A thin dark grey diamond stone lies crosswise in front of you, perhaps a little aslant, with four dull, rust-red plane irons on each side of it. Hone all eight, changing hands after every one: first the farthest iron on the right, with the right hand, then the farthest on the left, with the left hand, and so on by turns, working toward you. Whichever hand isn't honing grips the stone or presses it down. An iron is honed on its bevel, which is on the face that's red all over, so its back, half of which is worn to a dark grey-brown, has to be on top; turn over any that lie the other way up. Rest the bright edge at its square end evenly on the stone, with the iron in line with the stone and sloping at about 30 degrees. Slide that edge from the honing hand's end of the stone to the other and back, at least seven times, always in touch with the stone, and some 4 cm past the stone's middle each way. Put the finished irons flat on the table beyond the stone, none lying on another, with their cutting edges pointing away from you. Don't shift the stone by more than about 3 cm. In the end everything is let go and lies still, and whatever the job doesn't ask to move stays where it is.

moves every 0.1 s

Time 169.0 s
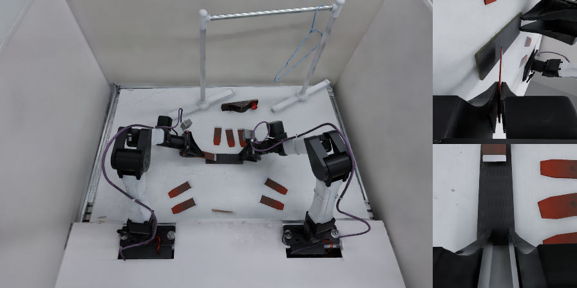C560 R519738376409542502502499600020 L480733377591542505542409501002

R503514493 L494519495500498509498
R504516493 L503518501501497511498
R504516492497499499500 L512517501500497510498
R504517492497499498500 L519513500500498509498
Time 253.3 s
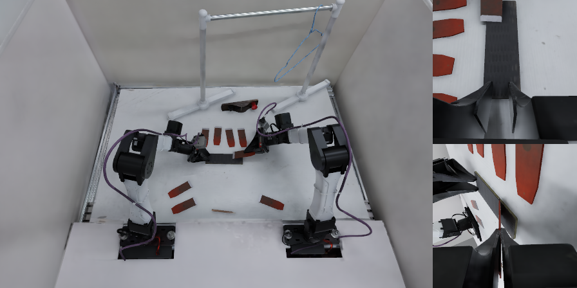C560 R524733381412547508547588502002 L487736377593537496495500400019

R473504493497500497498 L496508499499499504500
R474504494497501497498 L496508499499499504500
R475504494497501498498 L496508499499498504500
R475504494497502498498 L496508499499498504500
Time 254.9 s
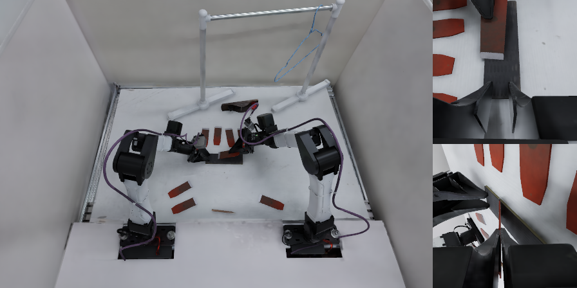C560 R508733381415551511551586499002 L487736377593537496496500400019

R546508484497491502498 L495508499499499504500
R549508483497493503498 L496508499499499504500
R549508482497493503498 L496508498499499504500
R540507481497494502498 L496508498498499504500
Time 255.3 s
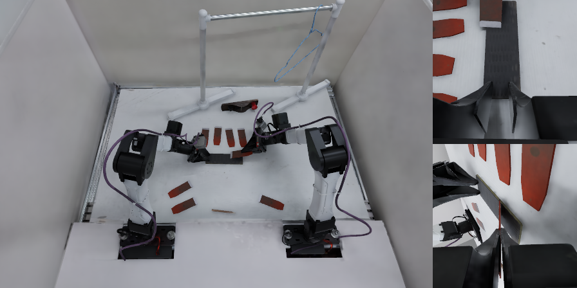C560 R524733381412547509548588501002 L488736377593537496496500400019

R525503482495501499498 L496494499499499504500
R511499483493506496498 L496481499499499504500
R505493489490514493498 L497481499499499504500
R505487495488519490498 L497482499499499503500
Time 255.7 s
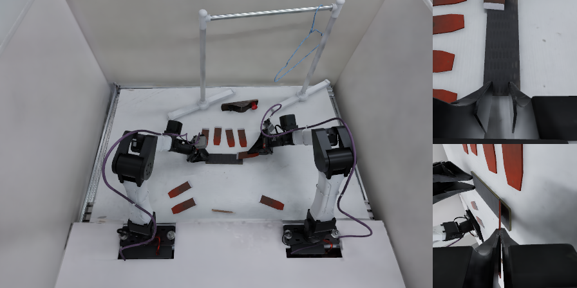C560 R529733380415551513550586493002 L486736377591541497497499400019

R505483505488523490498 L500482500
R504480511489525491498 L502481500
R504482513489526491498 L502481500
R504485513488526491498 L502481500
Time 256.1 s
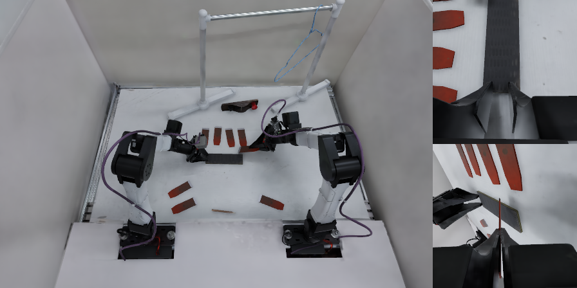C560 R531728385425560527555580475002 L486736377590544498498499400019

R505488514487526491498 L500476496499497500536
R505489515487527491498 L498471493499494501536
R506488517487527491498 L491469484500490503527
R507485519488527491498 L485472473499487504500
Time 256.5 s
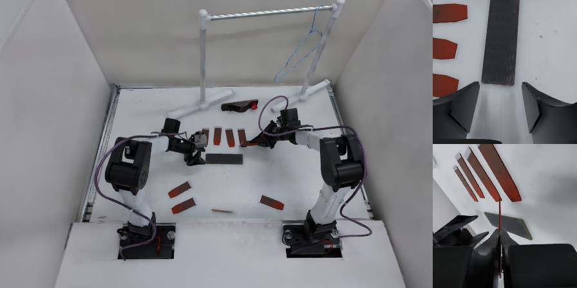C560 R532726391438570537553571454002 L482731374586551504506497400055

R507485519489527490498 L479481465498485505500
R509486518489527490498 L478487464497484506500
R509488517488527490498 L477493465497484506500
R510490516488528490498 L477496466497483506500
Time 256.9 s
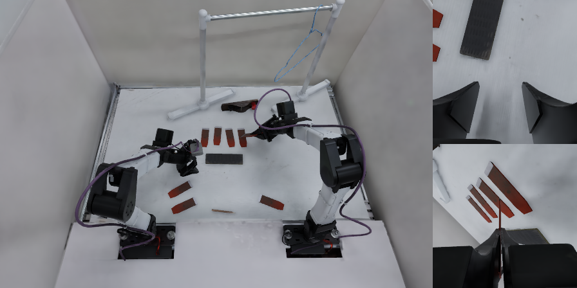C560 R533722399455578544545563436002 L474727362578560516521498402055

R511493516488528490498 L476500465496483506500
R511499515487528489498 L475502465496483507500
R512507514485528489498 L475504466496483507500
R513513511484527489498 L477507468496484506500
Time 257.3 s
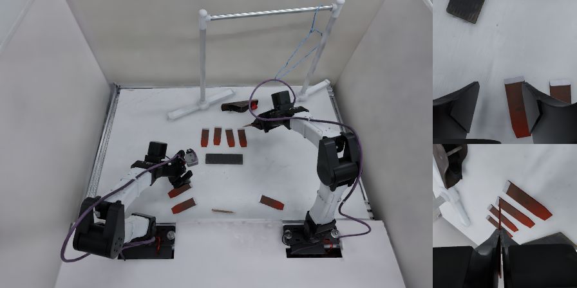C560 R534717407469582549534557425002 L466727353569568526536499407055

R512516504486521491498 L484507476496488503500
R512516500487519491498 L489509480497491501500
R510515498489516492498 L492510483497493500500
R508513500490515492498 L493510484498494499500
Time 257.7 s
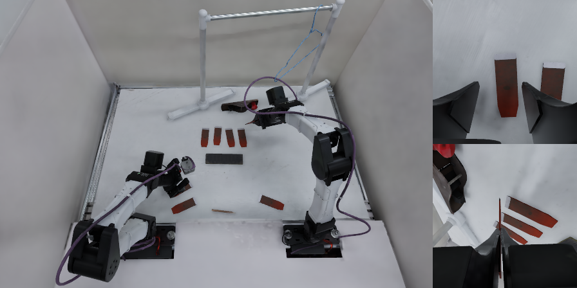C560 R537720412485588545521547414002 L459731344559575532547501412055

R507512499491512493498 L495507487499495498500
R507512497491511494498 L498505491500496497500
R506511494493508495498 L502503494500498496500
R505511492493507495498 L504504496500499495500
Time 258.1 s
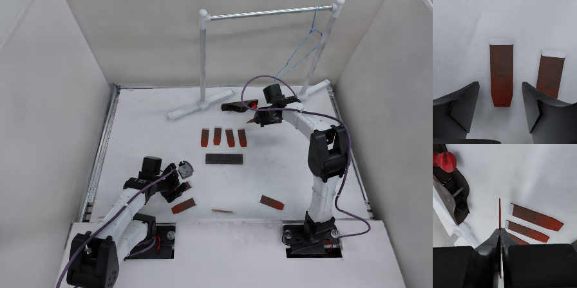C560 R538721414491590543514544411002 L456732341555577534551501414055

R504512492493507494498 L505504498500500495500
R503512493493507494498 L505506498500501494500
R503513494493508494498 L505506498501501494500
R504513492493508494498 L506506499502502494500
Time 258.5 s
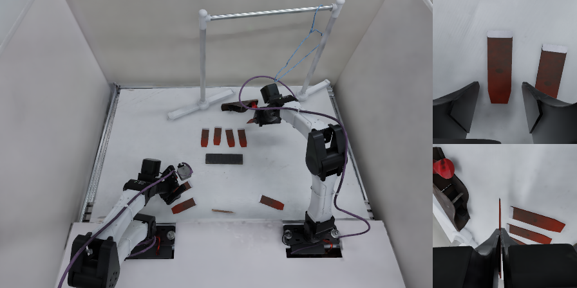C560 R538722414495591541510541409002 L454735339553578533553500415055

R505511492494506495498 L508503501503503494500
R504509491495504495498 L510499504504503493500
R504508491495503496498 L510496506504503493500
R504507492496502496498 L510496507505503493500
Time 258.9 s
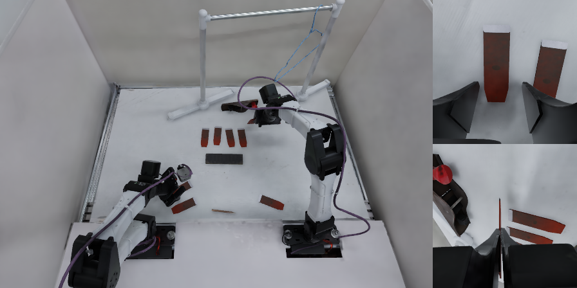C560 R539723414498592539507539408002 L454736338553579532553499416055

R503507492496501496498 L511496506505503493500
R502507493496501497498 L511496506505504493500
R502505494497500498498 L511495506504504493500
R501503497 L511494506504503494500
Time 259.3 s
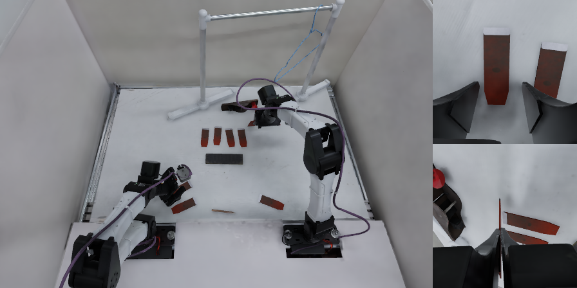C560 R539724412501593536507536407002 L454736339555577533553499415055

R501501499 L509495505503503495500
L506497502501502497500
L503499500
L501501498
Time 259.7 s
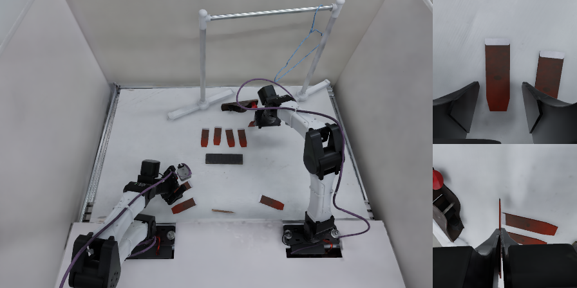C560 R539725412501593536507536407002 L456735340559573534551499414055

L500501498
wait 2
R500505500 L496504502
R500510500 L494508504
R500513500 L495509504
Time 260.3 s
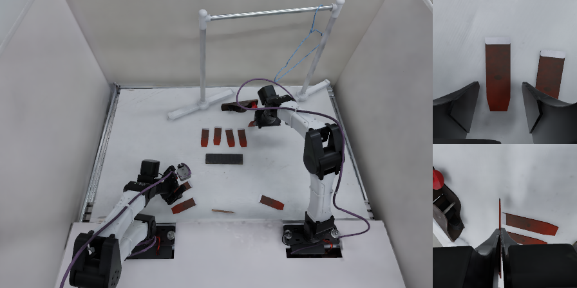C560 R539725412501593536507536407002 L456736340558574534551499414055

R500515500 L497508504
R500513499500500500540 L499506502
R500510500500500500540 L500504503
R501508499500500500536 L499504503
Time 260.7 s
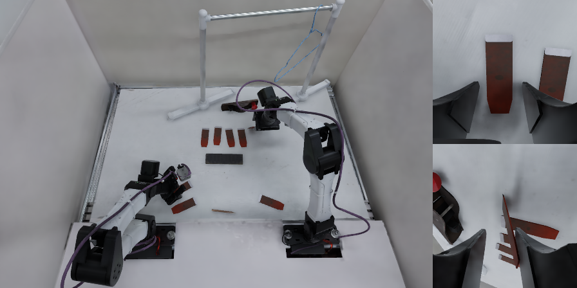C560 R539727412501593537507536407039 L455738340558574533551498414055

R501507499500500500505 L499505502
R501510494 L499506500
R501512490 L498508498
R502513478 L498509497499499501496
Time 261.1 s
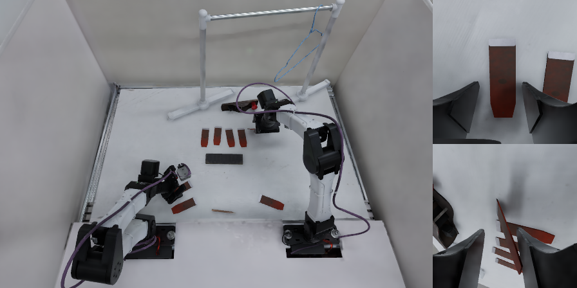C560 R540731410502594535508534406043 L456738342560573534550500414055

R501507471 L497510496
R500500467 L496511495498499502494
R499490469506501502500 L495512495497498502500
R498484475508501502500 L494512494497498503494
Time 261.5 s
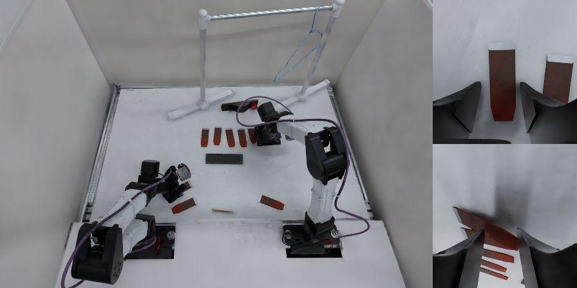C560 R541737397503595530509530405043 L457738342561571535549500413049

R499485477507501502500 L494511495497498503500
R498483486509496505500 L493510495497498504460
R498481494510490507500 L492510495497497504460
R496475499512483510500 L491510495498497505464
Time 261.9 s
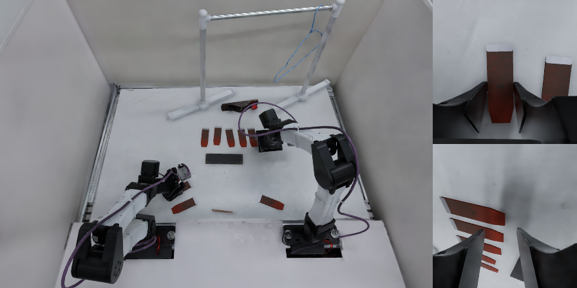C560 R540735391499594535512535407043 L457738342563570535549500413033

R493469501513478512500 L491511495497497505467
R493468500514476513500 L491496494497497505467
R491469498513475513500 L491482494496497505467
R490473497512477511500 L491474494496497505490
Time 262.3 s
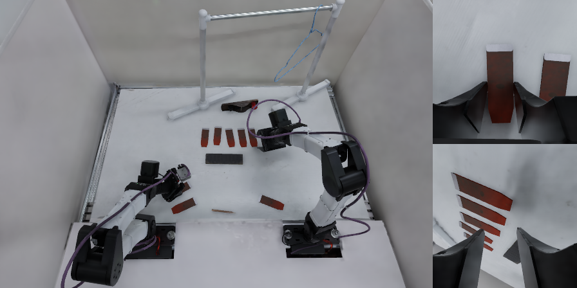C560 R540729391483589542523545414043 L457737341561572534550499413033

R488473494512476511500 L496469499497498504490
R488472491513474512500 L502468505
R487470489514472513500 L513469511500502500490
R487467489516471514500 L522467516502504497490
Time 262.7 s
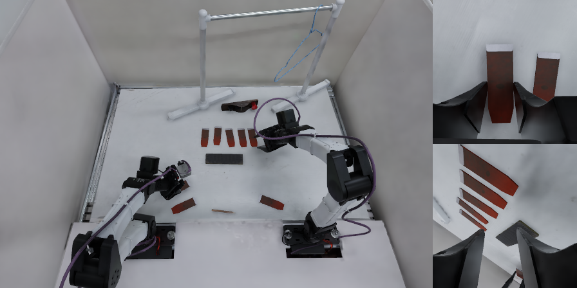C560 R538724388467584544535554424043 L457730341560574532548498413033

R485467488516470515500 L530466522503507494490
R484468486517469515500 L534466527504508493490
R484468484517469515500 L538466530505509491490
R484468483517469515500 L543463532508510488490
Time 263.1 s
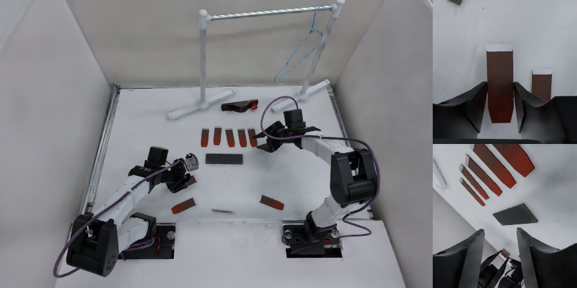C560 R535719385447574541544566439043 L465726346564573525541495409033

R484467482517469515500 L545462533509511487490
R484467481518469516500 L547462533509512486490
R484467480518469516500 L548462533508512486490
R484467480518469517500 L549462533508513485490
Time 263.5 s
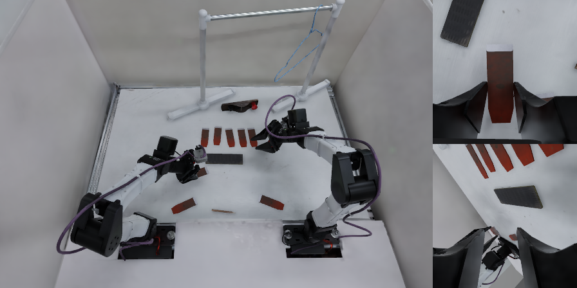C560 R532714380430563533549576458043 L476721353572567520530495405033

R484468480518469517500 L549463532508513485490
R484468481518469517500 L549463531508513485490
R483470482517469517500 L549463530508514485490
R484474482515470516500 L547464528508514486490
